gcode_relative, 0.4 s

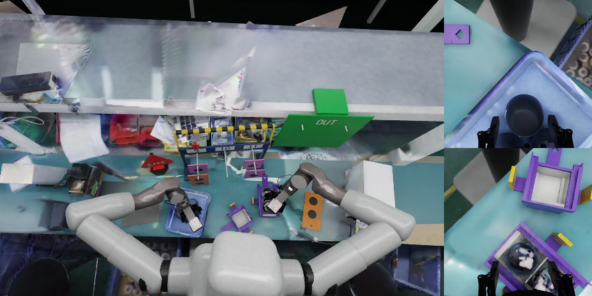R 271 -197 94, -29 29 -91, 72 70 0, 69. L 217 181 34, -28 -20 -94, -56 83 -1, 69. Camera 77 54 1222, 39 -1 -92, 2 -100 2

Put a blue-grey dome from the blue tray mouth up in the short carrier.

T1 G91 G1 X0.0 Y0.0 Z0.0 A0.0 B0.0 C0.0 S70.2
T2 G91 G1 X-2.9 Y-0.9 Z-12.6 A0.2 B0.1 C-0.2 S47.8
